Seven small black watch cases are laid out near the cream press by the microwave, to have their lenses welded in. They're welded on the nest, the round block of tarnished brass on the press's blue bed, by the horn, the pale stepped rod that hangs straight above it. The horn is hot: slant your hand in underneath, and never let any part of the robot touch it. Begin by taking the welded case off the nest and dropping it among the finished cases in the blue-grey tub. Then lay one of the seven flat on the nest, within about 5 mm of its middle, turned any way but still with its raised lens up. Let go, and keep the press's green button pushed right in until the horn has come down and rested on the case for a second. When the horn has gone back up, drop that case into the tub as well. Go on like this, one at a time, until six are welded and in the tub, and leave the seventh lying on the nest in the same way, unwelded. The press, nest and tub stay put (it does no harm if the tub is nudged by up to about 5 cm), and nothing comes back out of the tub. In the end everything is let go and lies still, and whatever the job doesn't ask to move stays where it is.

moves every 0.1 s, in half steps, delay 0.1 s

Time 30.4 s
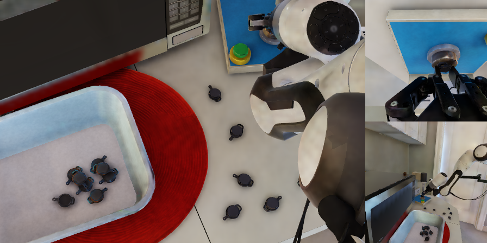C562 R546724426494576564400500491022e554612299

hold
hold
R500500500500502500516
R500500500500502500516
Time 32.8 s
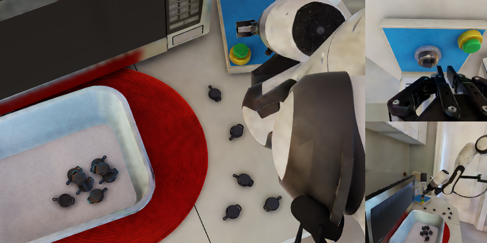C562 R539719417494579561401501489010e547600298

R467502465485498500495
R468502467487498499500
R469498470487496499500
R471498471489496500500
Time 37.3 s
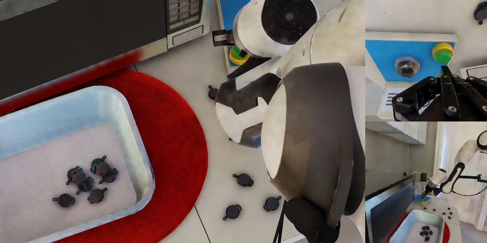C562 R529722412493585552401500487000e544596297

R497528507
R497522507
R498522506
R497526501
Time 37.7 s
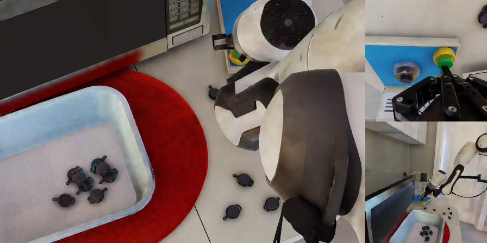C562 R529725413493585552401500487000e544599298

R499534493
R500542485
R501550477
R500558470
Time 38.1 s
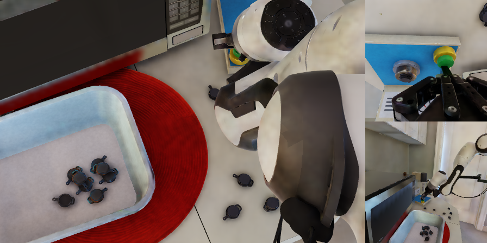C562 R529725413493584554401500487000e544600298

R500558468
R502564464
R501570461494502500500
R501570461491502501500
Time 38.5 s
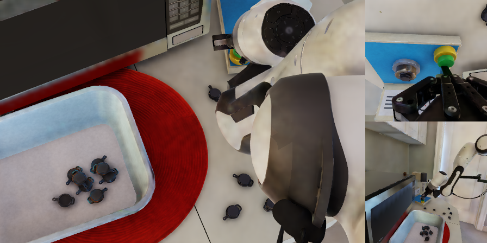C562 R529725413493583556401501486000e543600298

R502576458491502501500
R503580456489502500500
R501582455489502500500
R502588453489502500500
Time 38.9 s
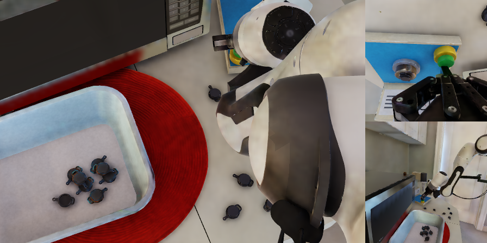C562 R529725413492582556401501486000e543600299

R504594450489502500500
R504594450489502500500
R504594450487502499500
R504594450486502498500
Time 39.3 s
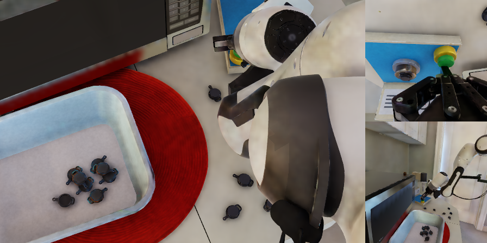C562 R529725413492581558401500485000e543601299

R504594450486504498500
R504594450486504498500
R504594450486504498500
R504594450486502498500
R504594450486502498500
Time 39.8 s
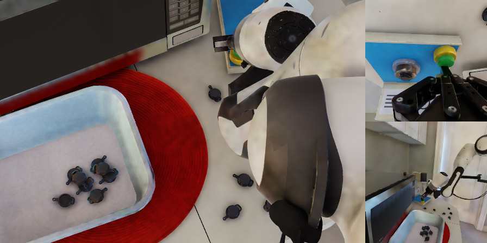C562 R529725413492581558401500485000e542601299

R504594450486502498500
R504594450486502498500
R504594450486502498500
R504594450486502498500
R504594450486502498500
R504594450486502498500
R504594450486502498500
R504598450486502498500
R504602448486502498500
R504606448486502498500
R505610446486502498500
R505612446484502498500
R506616444484504498500
R506616444484504498500
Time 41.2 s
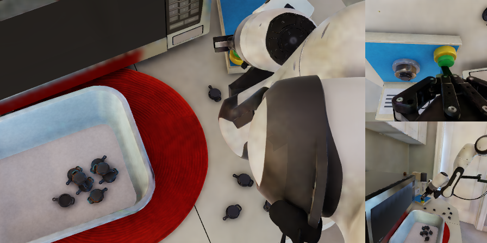C562 R529725413491581558401500485000e542601299

R506616444484504498500
R506616444484504498500
R506616444484504498500
R506614444482504497500
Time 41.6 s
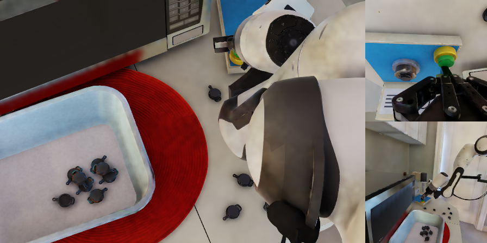C562 R529725413491580559401500485000e542601299

R506614444482502497500
R506612444482502497500
R506610444482502497500
R506608444482502497500
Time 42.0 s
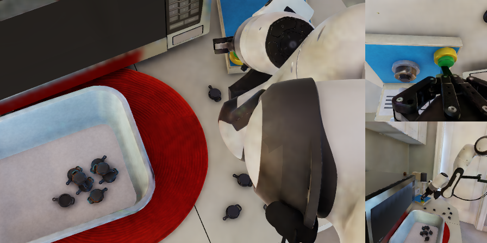C562 R529726413491580559401500485000e542602299

R506606444482502497500
R506604444482502497500
R506602444482502497500
R506602444482502497500
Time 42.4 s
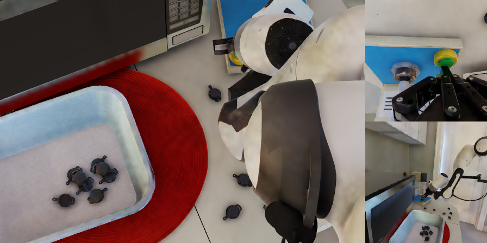C562 R529726413491580559401500485000e542603299

R506602444482502497500
R506602444482502497500
R506602444482502497500
R506602444482502497500
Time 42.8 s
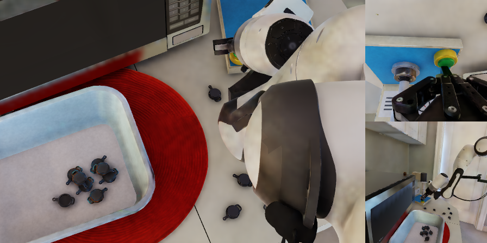C562 R529726413491580559401500485000e542603299

R506602444482502497500
R506602444482502497500
R506602444482502497500
R506602444482502497500
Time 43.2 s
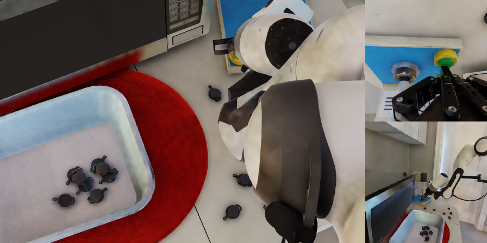C562 R529726413491580559401500485000e542603299

R506602444482502497500
R506602444482502497500
R506602444482502497500
R506602444482502497500
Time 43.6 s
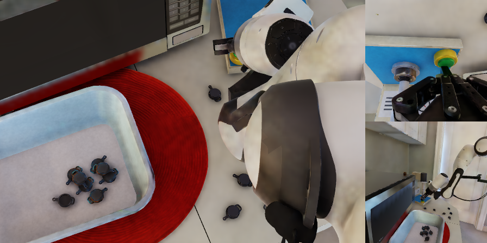C562 R529726413491580559401500485000e542603299

R506602444482502497500
R506602444482502497500
R506602444482502497500
R506602444482502497500
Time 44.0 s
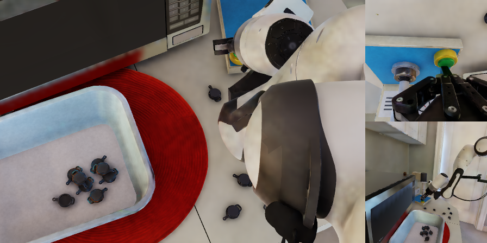C562 R529726413491580559401500485000e542603299

R504586450482502497500
R502570458482502497500
R500544468482502497500
R500516478482502497500
R499494482484502498500
R498472484486502496500
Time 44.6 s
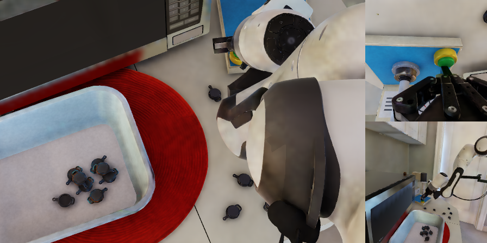C562 R529726414492582557401500486000e542602299

R514462482493498497537
R531454478498496499537
R559458472504496500535
R574466468506494500525
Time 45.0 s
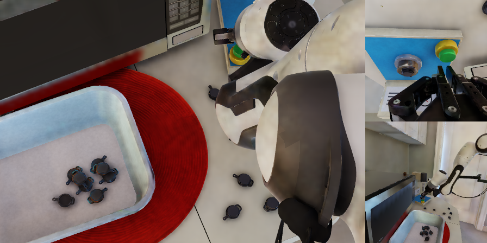C562 R531722415493582556401500487016e545599298

R573472465510492502516
R546480467507492503507
R531480472507494503500
R518482477506494502500
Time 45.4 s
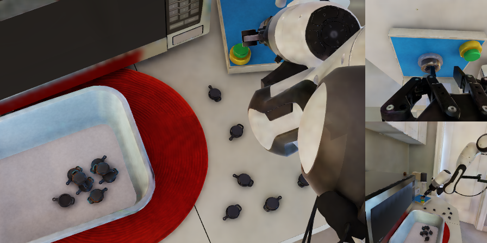C562 R543720413493580560401501486037e552598297

R514482482506492502500
R514482482506492502500
R516484483506494502500
R511486483506494502500
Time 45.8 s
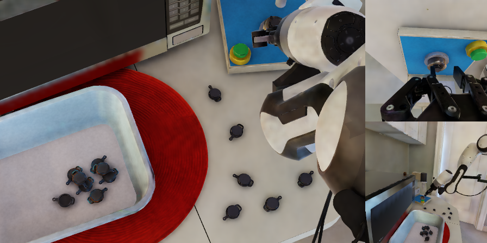C562 R547718413492578562401501485037e555598296

R501490487503494503500
R494492493503494503500
R494494500503494503500
R496496500
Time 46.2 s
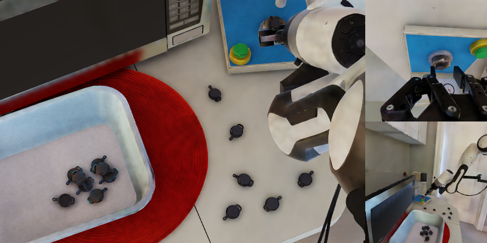C562 R548717413491577563401501485037e557598295

R496498500
R496498500
R496500498
R494500498
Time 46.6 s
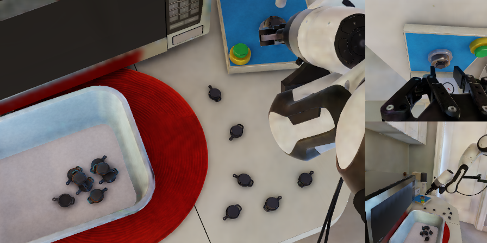C562 R548717414490577563401500484037e558598295

R497500497
hold
hold
hold
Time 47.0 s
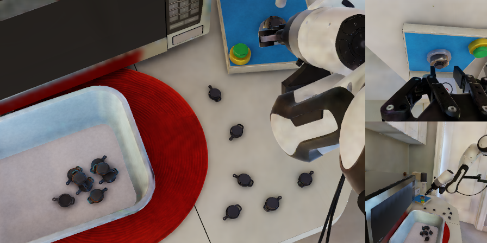C562 R548717414489577563402501482037e559598295

hold
R496500500
hold
hold
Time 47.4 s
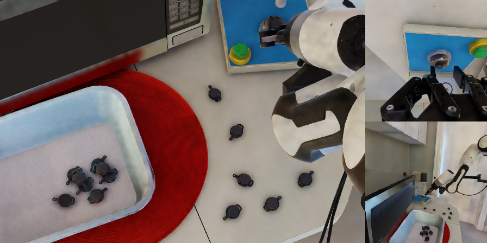C562 R548717413489577563402500482037e559599295

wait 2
R497506512
R495512524
R493520538
R492526544
R498524536
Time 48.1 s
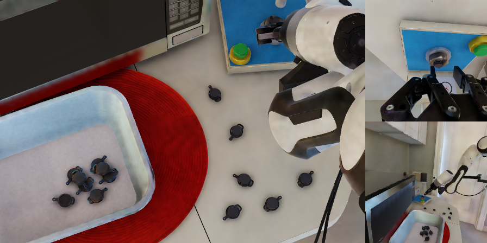C562 R546718416488576564402500482037e559601296

R503524536
R507522531
R506520528
R506516522
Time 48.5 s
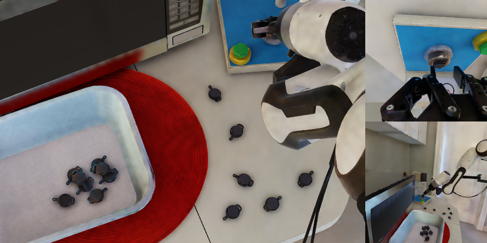C562 R545721421488576564401499483037e560607296

R505516519
R505516515
R504516512
R504518510
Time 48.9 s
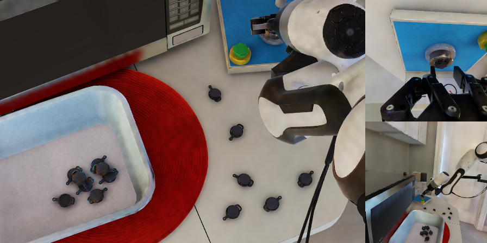C562 R545722424488576564401498484037e560610297

R503518508
R503518508
R504516506
R505512504
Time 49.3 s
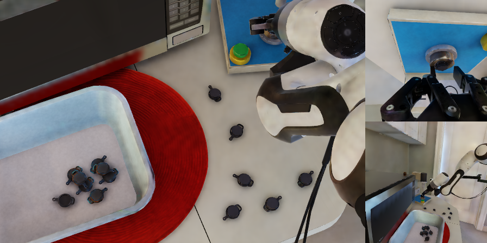C562 R545724425488576564401498484037e560613297

R506508502
R504506500498498495500
R505506498498498495500
R503504497
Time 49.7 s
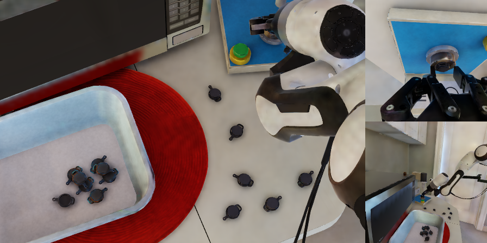C562 R545725425489576564401499484037e560614297

R503504499
hold
hold
hold
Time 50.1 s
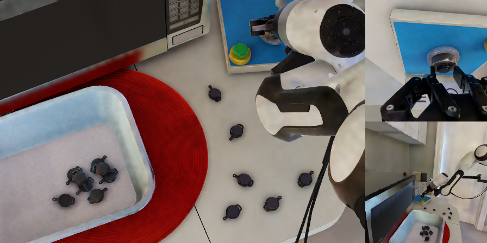C562 R546725425489576564402500483037e560614297

hold
R500500500498500499477
R501500498497500501477
R501502498497500501479
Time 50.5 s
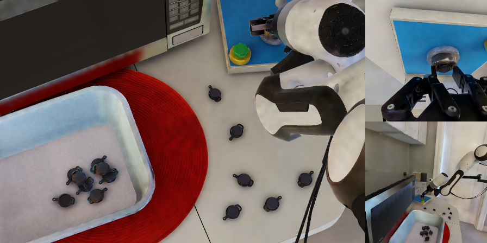C562 R545725425489576564402501483029e559614297

R503502497497500501489
R504502495499500502492
R504502495499500502492
R504502495499500502492
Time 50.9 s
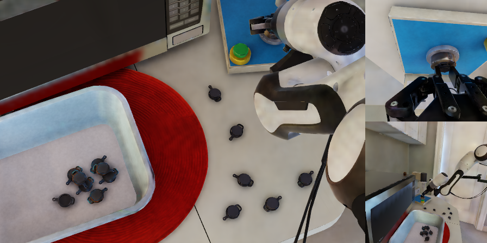C562 R545725426489576564402501483021e559614297

R502502496
R500502496
R495502496
R495502496
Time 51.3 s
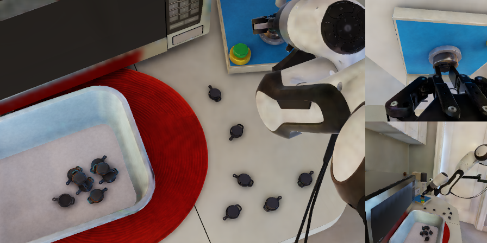C562 R546725426489577563401500483021e560614297

R495502496
R495502496
R495502496
R495502496
R495502496
R495502496
R495502496
R495502496
R495502496
R495502496
R496502498
R496502498
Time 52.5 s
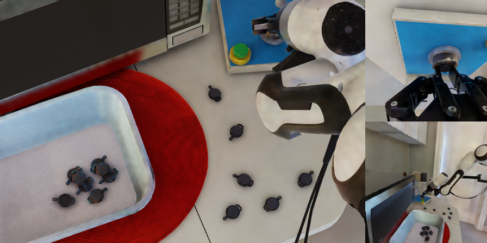C562 R546725425489576564401500483021e561614297

R496502498
R498490488
R500476478
R504458458
R508440443
R511418420
R512394408499502497490
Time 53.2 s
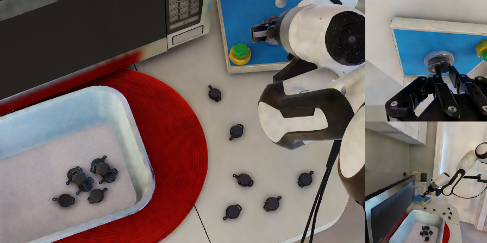C562 R545724420487576563402499480021e561609296

R490396409497500497490
R466406415494498498490
R447418424493496497490
R433436438493494497490
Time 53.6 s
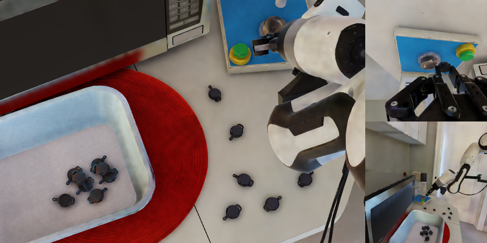C562 R542715407485577562403500476021e558594294

R426446448494492498490
R423454455496492498490
R450458475
R450460479499496497490
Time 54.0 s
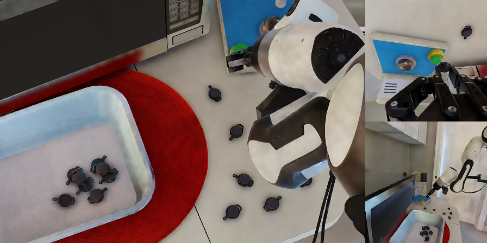C562 R530713397481580557405499469021e553585292

R447460482501496498490
R435460480499492497490
R450460490
R448458489501494498490
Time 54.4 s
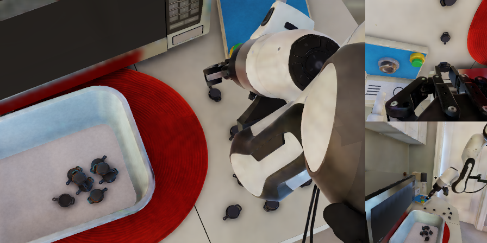C562 R520713391478582553407499464021e548582291

R444460488502494496490
R432460481500492496490
R447462491502494496490
R444460490502494496490
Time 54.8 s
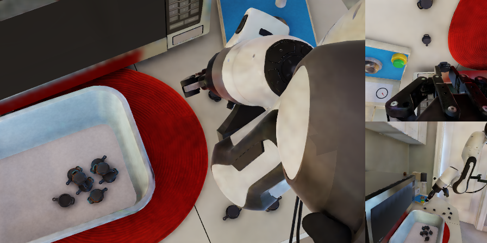C562 R510712385475583550409499458021e544579291

R444460490500494496490
R435462484500492496490
R450462495500496496490
R447464493500494494490
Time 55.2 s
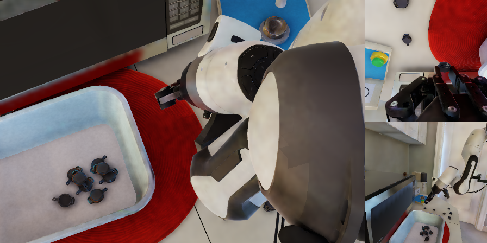C562 R500712380472584547412498452021e539577290

R443466492499494493490
R433466485499492493490
R448466494499496493490
R445466492499494493490
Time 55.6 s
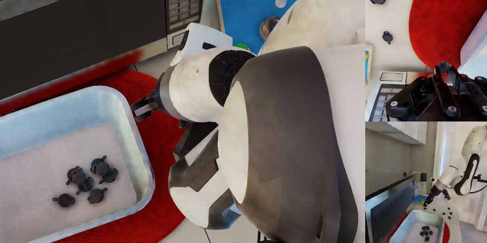C562 R490711375470585544416498446021e535575289

R441466491499494493490
R430468486499492493490
R446468495500496494490
R441470495500494494490
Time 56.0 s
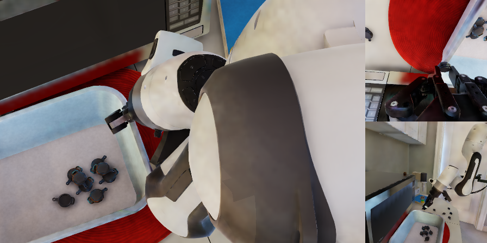C562 R480711369469586540419498441021e530573287

R438474494500494494490
R429476488499492493490
R446476499500496494490
R444486499500494494490
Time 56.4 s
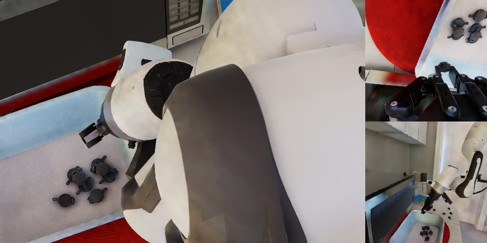C562 R470712363467587536423498436021e525573286

R442496500502494494490
R432508496502492494490
R448506506504494495490
R447520508503494497490
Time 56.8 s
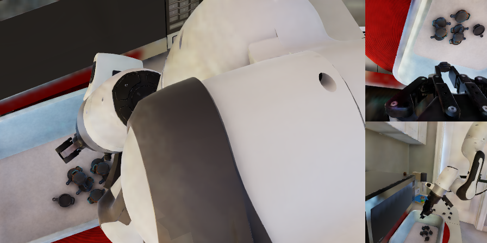C562 R462714358467588533427498431021e521573286

R451528514505494498490
R450532521507492499490
R455524531509494499490
R452518537510494502490
